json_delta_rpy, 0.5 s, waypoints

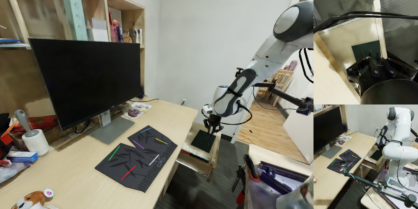R 336 -412 -28, -2 -2 -100, -98 21 1, 20. Camera 277 390 526, 49 -75 -45, -82 -57 6

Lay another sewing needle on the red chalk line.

{"arm": {"position": {"x": 4.5, "y": -0.8, "z": -31.8}, "rotation": {"roll": 0.8, "pitch": -0.6, "yaw": 0.1}, "grip": 0.24}}
